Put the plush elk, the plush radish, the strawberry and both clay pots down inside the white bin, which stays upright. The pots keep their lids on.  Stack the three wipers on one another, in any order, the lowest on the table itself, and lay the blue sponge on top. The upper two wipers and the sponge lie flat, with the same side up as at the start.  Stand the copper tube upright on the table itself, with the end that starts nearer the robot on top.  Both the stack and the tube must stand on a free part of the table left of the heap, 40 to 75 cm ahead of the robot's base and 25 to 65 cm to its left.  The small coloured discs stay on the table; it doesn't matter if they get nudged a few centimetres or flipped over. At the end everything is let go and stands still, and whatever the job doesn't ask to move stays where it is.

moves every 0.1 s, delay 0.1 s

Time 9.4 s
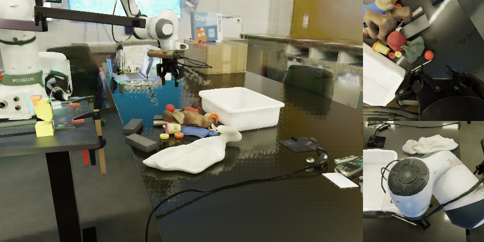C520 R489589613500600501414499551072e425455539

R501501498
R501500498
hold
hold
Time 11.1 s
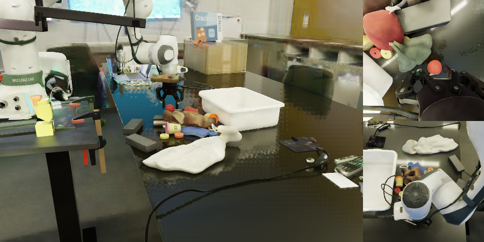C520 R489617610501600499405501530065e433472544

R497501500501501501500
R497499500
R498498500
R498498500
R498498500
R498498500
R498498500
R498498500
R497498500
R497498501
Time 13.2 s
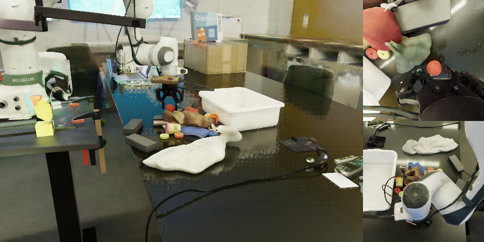C520 R488618610500600500405500530065e434473544

hold
hold
hold
R500501500500500500460
R501501500500500500460
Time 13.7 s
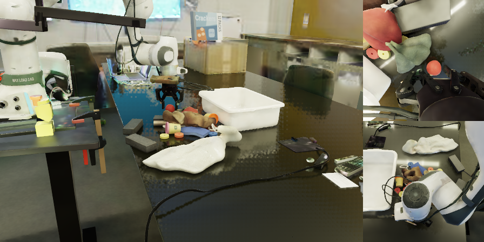C520 R488618610500600500405500530064e434473544

R501501500500500500460
R501501500500500500460
R501501500500500500460
R500501500500500500460
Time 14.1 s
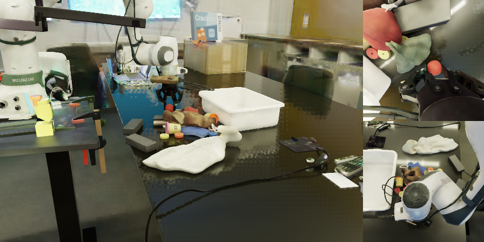C520 R488618610500600500405500530045e434472544

R500501500500500500460
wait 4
R497483497499499502490
R494466493499498503490
R494443493499498503490
R493425492498497503490
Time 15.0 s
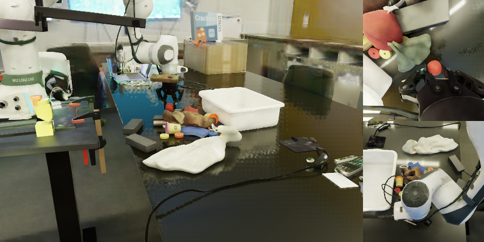C520 R488615610500600500405499531045e433470542

R500416491499500502490
R505414490500502501490
R528436484502512498490
R548458478504520497490
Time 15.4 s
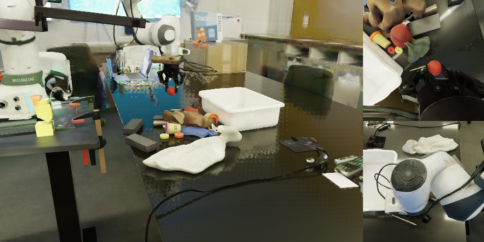C520 R491592610500600502406500534045e429458537

R566484472505527496490
R577501471507531495490
R582507473507531495490
R582509477507530496490
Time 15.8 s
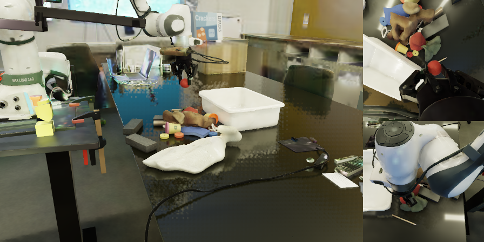C520 R510584599507600506419502558045e428455532

R580507478505529497490
R580505479505529498490
R580504479504529498490
R579505478504529498490
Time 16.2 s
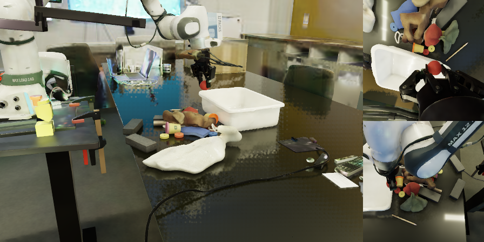C520 R532584589514599508440502580045e434463531

R576521481504527497490
R572537484504524495490
R553562493503515495490
R537580501502507495490
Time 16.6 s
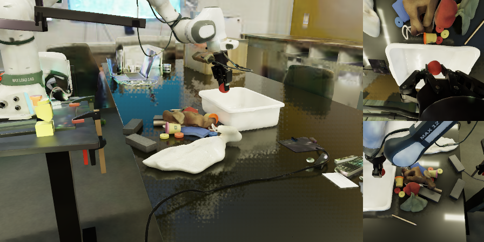C520 R552587580520598507463501593045e440475531

R523580508502501496490
R517571509501499496490
R513550507500498497490
R512533504499498498490
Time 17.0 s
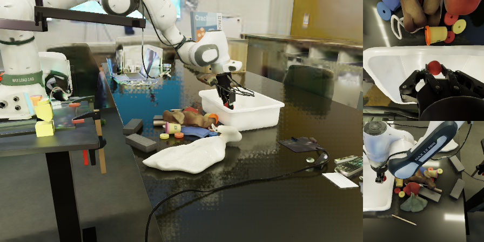C520 R556609580523597508467500594045e444494532

R511521502
R509516501499498500490
R504510499
R500507497498499502490
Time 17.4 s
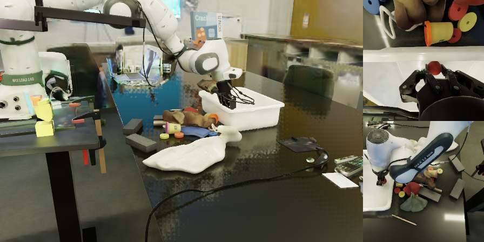C520 R558615581524597509467499594045e444501533

R499504497498499502490
R499503497498499502490
R499503497498499502490
R499503497498499502490
R499504497498499502490
R499504497498499502490
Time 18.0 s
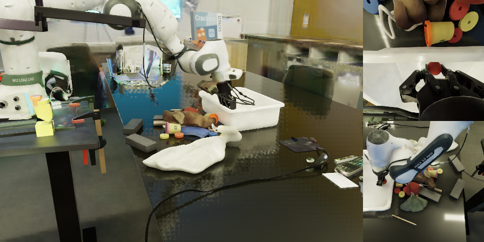C520 R558615581524597509467499595045e444502533

R500503498
R501503499
R501503500
R501503501
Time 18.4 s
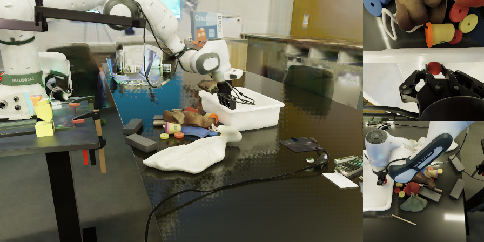C520 R558616580522597507467500594045e444503533

R501502501
hold
hold
hold
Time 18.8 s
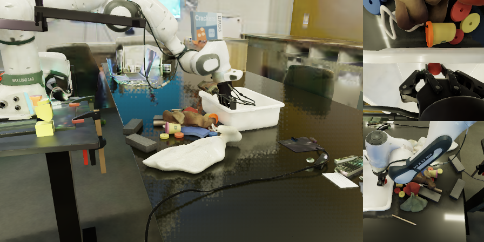C520 R558616580522597507466501594045e444504534

hold
hold
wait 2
R499500499500500501514
R499500499500500501511
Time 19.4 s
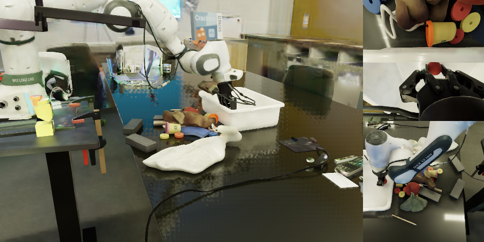C520 R558616580522597507466501594045e444504534

R499499500501500500511
R500499500501500500506
hold
hold
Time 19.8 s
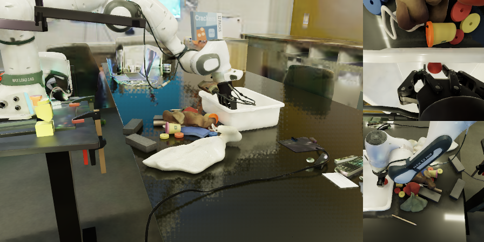C520 R558616580522597507466501594056e444504534

hold
hold
hold
hold
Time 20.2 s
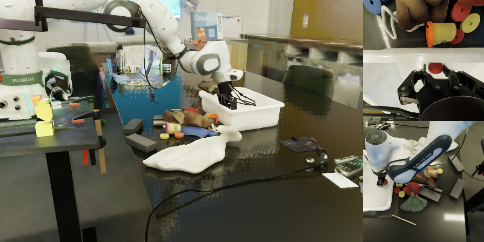C520 R558616580522597507466500594056e444504533

hold
R496483500500501502500
R492466498500503503500
R491443498500503503500
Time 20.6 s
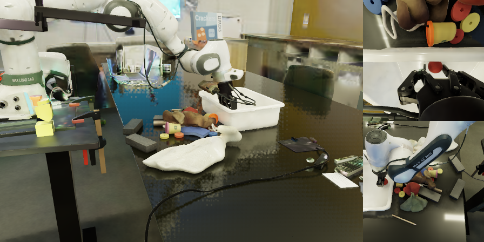C520 R558615580522597508467500594056e444502533

R490427497500503503500
R480419492500503501500
R470419486500504500500
R446440475499506500507
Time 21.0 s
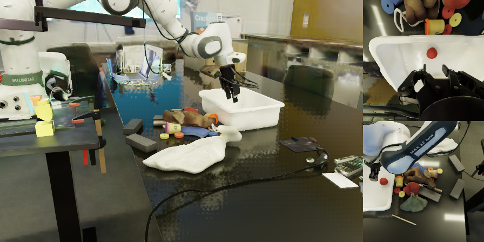C520 R560595581524597510467499594056e443488532

R426460465499508499507
R408479458499509499511
R394493450497509501505
R381505446497509503510
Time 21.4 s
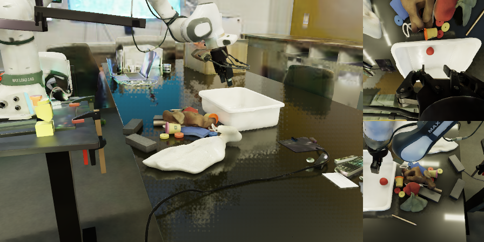C520 R550578576530595511472498596067e435464528

R375510446497509504506
R378506448498510503510
R388494453499510501505
R402485459500509500509
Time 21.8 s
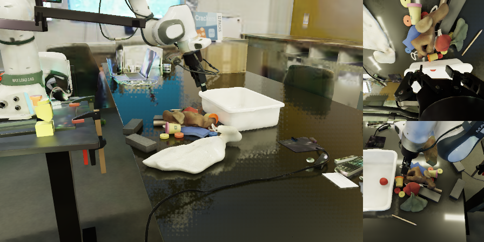C520 R520582563528596507479499598078e423446525

R411480463501509499505
R431484471500507500506
R449489478498504502500
R470492489499502501500
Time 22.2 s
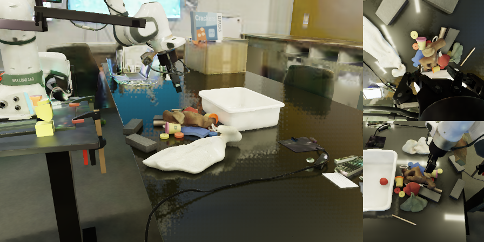C520 R499580553528596505485499599085e411436524

R486494496
R494495500
R498496502
R499495503
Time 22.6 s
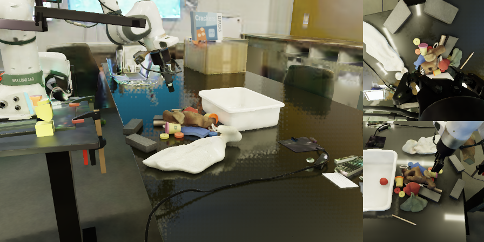C520 R491579550527596504486500599087e406433523

R500495503
R500496502
R499497501
hold
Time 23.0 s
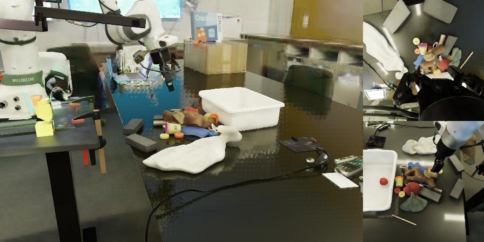C520 R491579550527596504487500599087e406432523

hold
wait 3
R509515502500497500500
R516529503501493499500
R522548502500490499500
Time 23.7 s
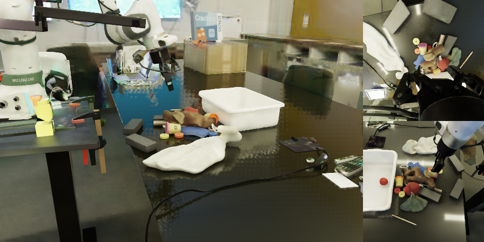C520 R491579551528596504486500599087e407433523

R527563501500489500500
R528570502499491501500
R529571504500493501500
R525561506500497501500
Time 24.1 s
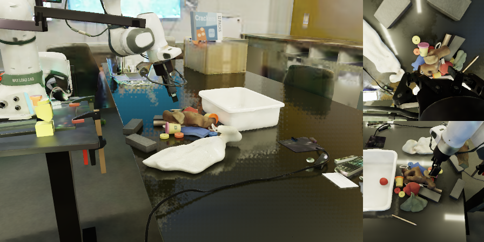C520 R495592550528596506480500598087e417441526

R522551508500499500500
R519541507501500500500
R517535507501502499500
R516533505
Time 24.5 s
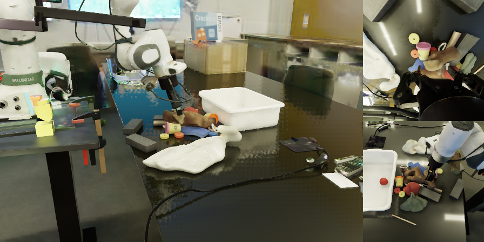C520 R499605551527596507478499598087e427451529

R514533505
R513530504500501500500
R513528503
R507522500499500502500
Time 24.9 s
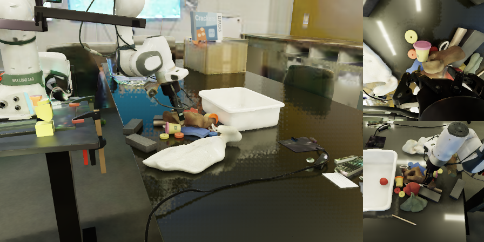C520 R501610552528596507479499598087e430457531

R502516498498500503500
R501511498498500503500
R501509498498500503500
R501508499
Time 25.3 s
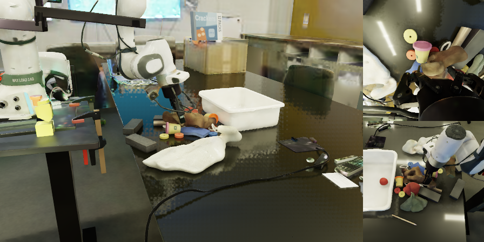C520 R501613552527596507478499598087e431459532

R501508499
R501508499
R501508499
R502507500
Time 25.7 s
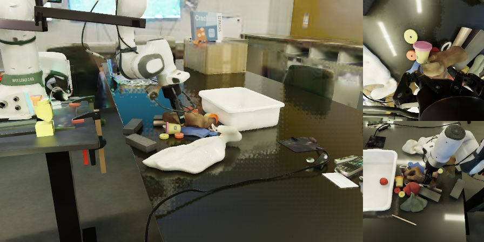C520 R501613552526596506479500598087e432459532

R502506500
R502505500
R502504500
R501502500
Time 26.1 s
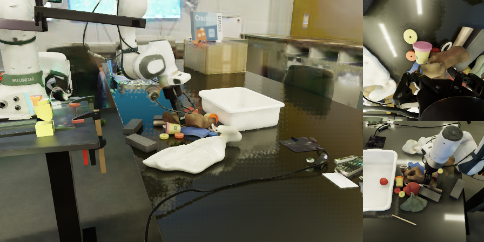C520 R502614552525597505479500598087e432460532

hold
hold
hold
hold
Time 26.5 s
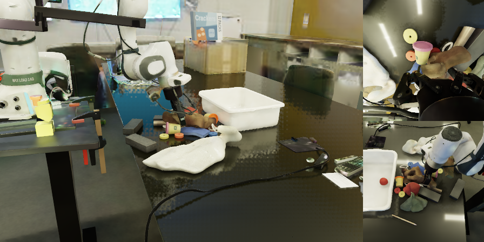C520 R502615552525597505478500598087e433460531

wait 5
R500498500500500499460
R500498500500500499460
R500498500500500499460
R499499500500500500460
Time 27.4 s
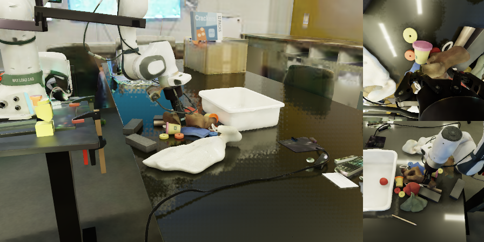C520 R502615552525597505478500598077e433460531

R498500500500500500460
R498500500500500500460
R498500500500500500460
R498500500
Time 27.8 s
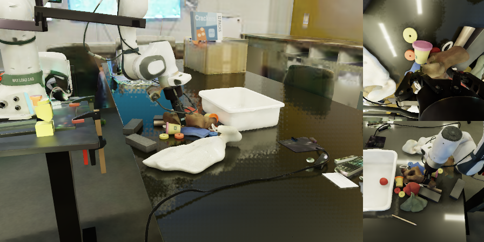C520 R502615552525597505478500598075e432460531

R498500500
R498500500
R499500500
R491484498499500501490
R484469496498499502490
R484446495498499502490
R486427493498498502490
R490411494498498502490
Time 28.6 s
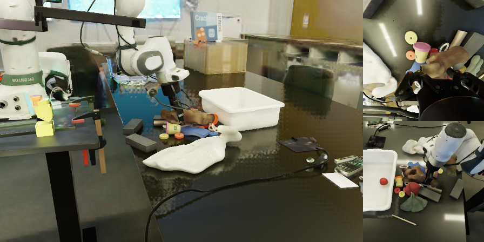C520 R500609552525597505478500598075e428454530

R492403494
R507411507499500501490
R522423519500502501490
R541453539502503501490
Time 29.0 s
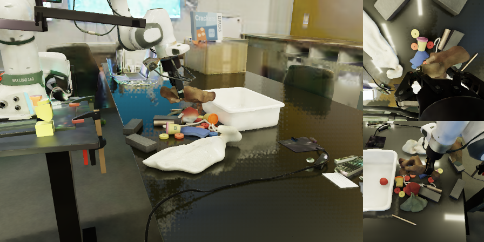C520 R501583554524597505478501597075e416439523

R556479553503504501490
R568499560503504500490
R575510563503505500490
R578515564503504500490
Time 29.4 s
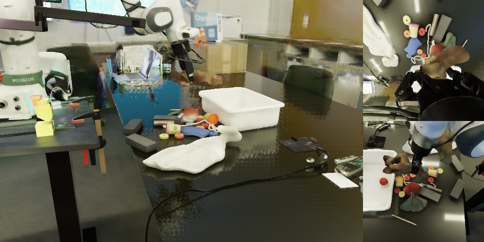C520 R513572567526596507479498598075e415439524

R580513564503503500490
R581510562503501499490
R583507561503500499490
R580519557503500497490
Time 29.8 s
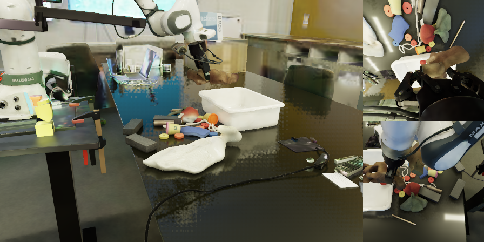C520 R532574586527596510479496598075e427453532

R578531554503500496490
R563558538503501495490
R549579524502502495490
R536585510502502495490
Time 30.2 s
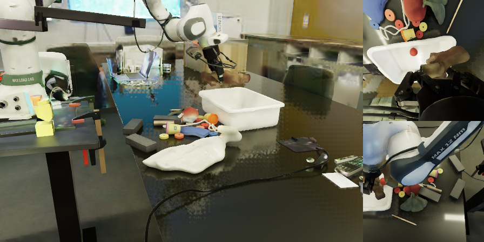C520 R548582601530595513478494597075e436472538

R530580503502502494490
R525558500502501495490
R522539499501501496490
R520523498500501497490
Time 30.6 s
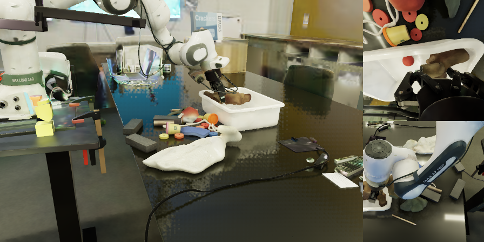C520 R551606603531594514478493597075e440492542

R519516497
R516513496
R514515494499501499490
R510510492499501500490
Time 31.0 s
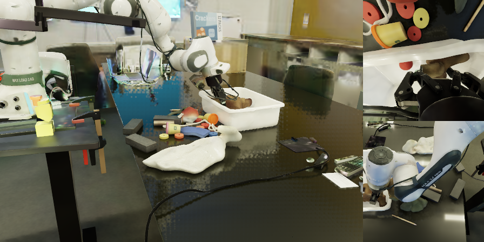C520 R552611603532594515478492597075e441499542

R507505490498502502490
R506501490498502502490
R507499491
R507499492
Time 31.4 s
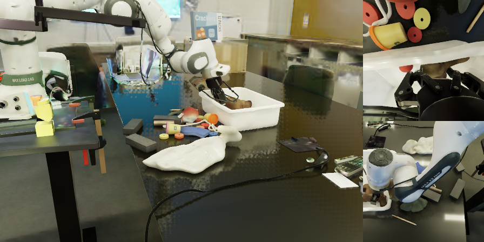C520 R552613603531594514478493597075e441501542

R507500492
R507500492
R507500492
R507500493
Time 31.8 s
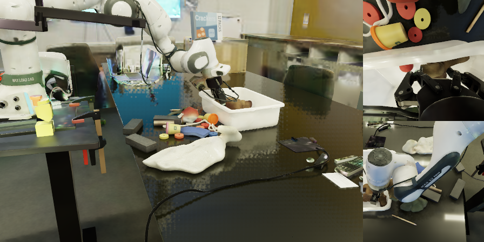C520 R552613603531594514478493597075e441501542

R506501494
R504502496
R502503498
R501502500
